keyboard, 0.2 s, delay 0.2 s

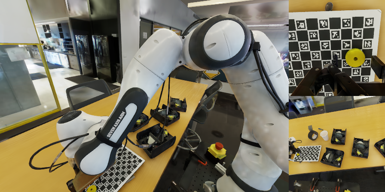R -198 558 283, 7 100 -5, -67 1 -74, 57. Camera 603, 2 42 91, 100 -4 0

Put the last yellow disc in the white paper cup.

> f1 x1
